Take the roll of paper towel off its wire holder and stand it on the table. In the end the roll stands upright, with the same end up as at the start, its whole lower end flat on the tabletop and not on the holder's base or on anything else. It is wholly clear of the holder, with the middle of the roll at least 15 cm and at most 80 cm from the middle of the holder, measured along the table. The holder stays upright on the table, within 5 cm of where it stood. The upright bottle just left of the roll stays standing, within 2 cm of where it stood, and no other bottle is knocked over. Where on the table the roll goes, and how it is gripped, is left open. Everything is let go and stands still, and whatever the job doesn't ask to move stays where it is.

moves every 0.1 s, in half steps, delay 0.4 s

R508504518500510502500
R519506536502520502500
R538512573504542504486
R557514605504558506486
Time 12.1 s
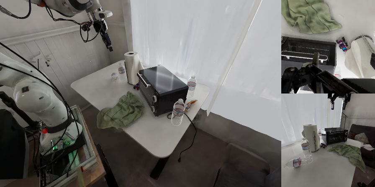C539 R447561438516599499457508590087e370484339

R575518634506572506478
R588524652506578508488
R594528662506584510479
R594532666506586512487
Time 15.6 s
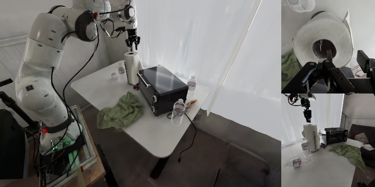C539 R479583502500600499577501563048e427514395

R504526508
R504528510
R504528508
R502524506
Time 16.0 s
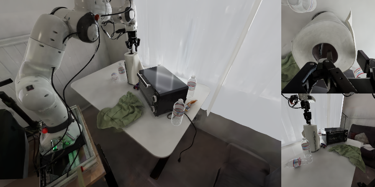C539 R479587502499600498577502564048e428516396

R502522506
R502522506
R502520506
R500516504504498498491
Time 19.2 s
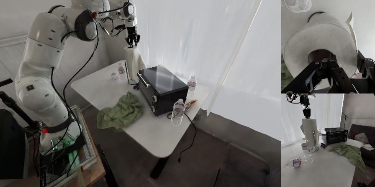C539 R480577504503600501578497563037e426514395

R469344463508494502490
R465340457510494502490
R465340453512494502490
R465344449512492502490
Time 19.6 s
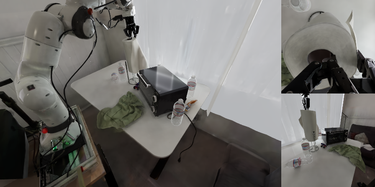C539 R480560503505600504578493562037e424511394

R467348445512492500490
R469374449508492502490
R469398455506492504490
R475436467502492506490
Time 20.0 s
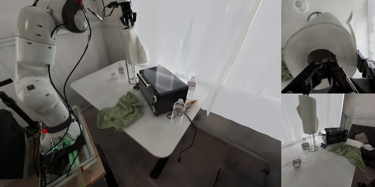C539 R478539500510599511578486561037e420504389

R479464477500492508490
R483482480498492508490
R486488482498492510490
R486488482498492510490
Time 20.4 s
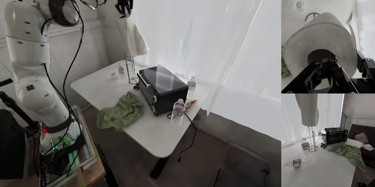C539 R475521495513598517577479560037e416499384

R486488484498492508490
R488486484498494506490
R490486490498496504490
R492490494
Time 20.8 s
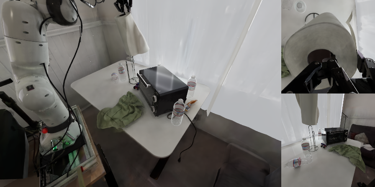C539 R475520494513597518577478560037e415498383

R496496500
hold
R502504504
R504506504
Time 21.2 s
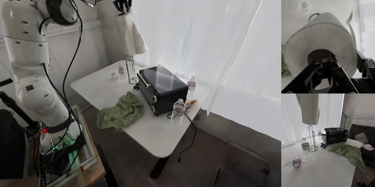C539 R473518492510598517576481562037e416498383

R504504504
R502504504
R502502504
hold
hold
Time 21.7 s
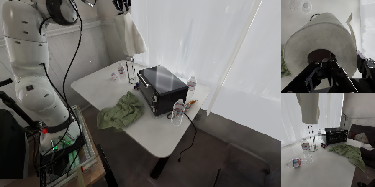C539 R473518491510598517576482563037e415498383

hold
hold
hold
hold
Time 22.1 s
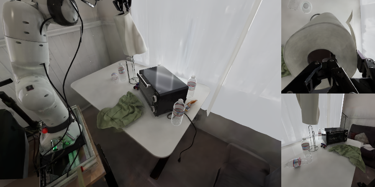C539 R473518492509598517576482563037e416498383

hold
R482500492498500502490
R464500483496500502490
R425500466492500504490
R393500447486502506490
R358504422482504508490
R338508406478506507490
R329528396478506507490
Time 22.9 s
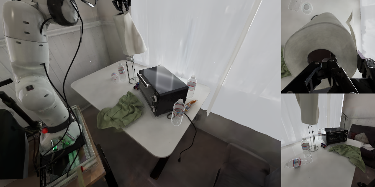C539 R471518492509598517575482563037e415498383

R331548390476506505490
R345582390480508505490
R359608390482510502490
R391642403488510500490
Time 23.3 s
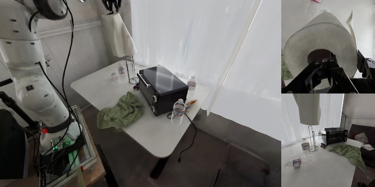C539 R452517487503599511575491566037e408492377

R418664414496510496490
R452686431500510494490
R477698445502510494490
R495700454502510494490
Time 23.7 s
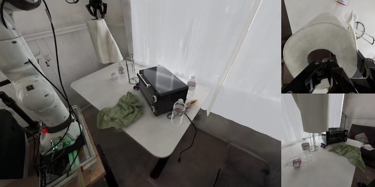C539 R427525476498600501574501568037e395485365

R503700464504510496490
R505688470504510498490
R503676472504508498490
R501644478504508498490
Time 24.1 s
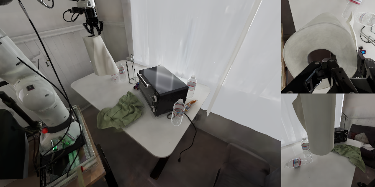C539 R418550470498600498574502567037e387483356

R504618482502508498490
R506582484502508496490
R510556486502506496490
R512538488502506494490
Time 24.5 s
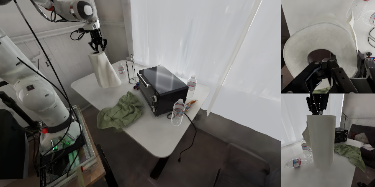C539 R418578468498600499575502567037e387483356

R514528488502506494490
R514524486502506492490
R514522486502504492490
R514520484502504492490
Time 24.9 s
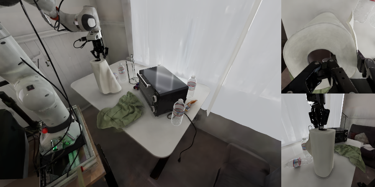C539 R417590468497600499575503566037e389483359

R514516484500504492490
R514514484500504494490
R516512486500506494490
R514512486500506494490
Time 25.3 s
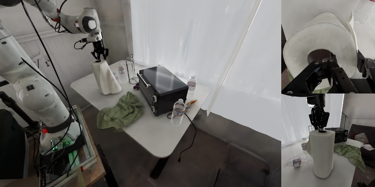C539 R417592468497600500575503566037e389483360

R514510486500504494490
R510506488
R506500492
R506500492500500498515
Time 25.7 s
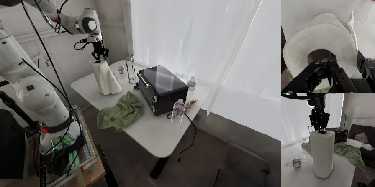C539 R417593467497600499576502565037e389483360

R504500492500500498515
R502498494500500498515
R500498496500500500510
R498482500
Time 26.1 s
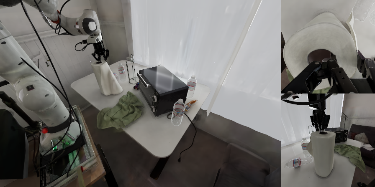C539 R418594467499600499577501564037e389483359

R498466502
R496440502
R494416500
R492400500
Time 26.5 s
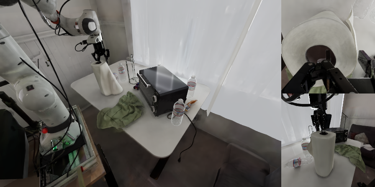C539 R419594466500600499577500564052e388483358

R490396500498500506500
R488412500498500508500
R486430498496498510500
R486456498496498512500
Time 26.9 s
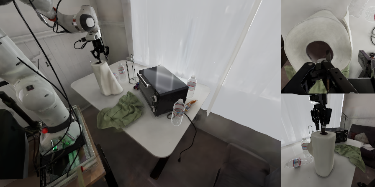C539 R420587466503600501577497564052e386483356

R486476500496498512500
R486488502496496512500
R486492500496496512500
R486492500496496512500
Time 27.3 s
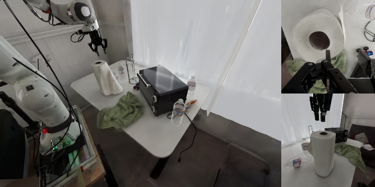C539 R420575466505600501577495563052e383482353

R486492502496496512500
R490492504498496510500
R492496506498498508500
R496500506
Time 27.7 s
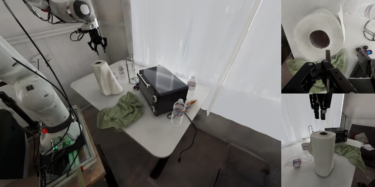C539 R420573466505600501578496563052e382482352

R498504506
R498504504
R498504502
hold
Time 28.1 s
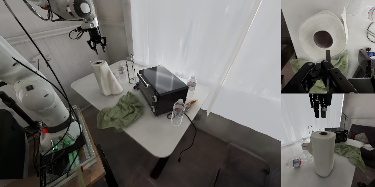C539 R419572465501600500577499564052e383482352

hold
hold
hold
hold
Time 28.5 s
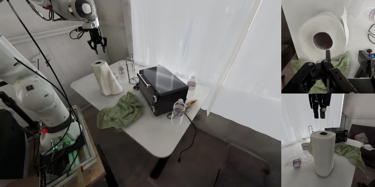C539 R419573466499600499577501564052e384482354

hold
hold
hold
hold
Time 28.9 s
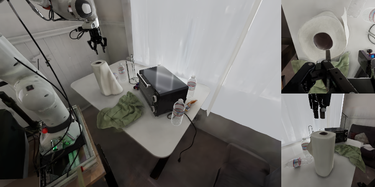C539 R419573466499600499577501564052e384482354

hold
hold
hold
hold
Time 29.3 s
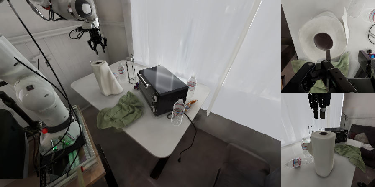C539 R418573466499600499577501564052e384482354

hold
hold
hold
hold
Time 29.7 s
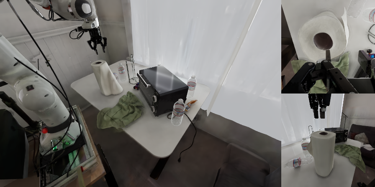C539 R419572466499600499577501564052e384482354

done
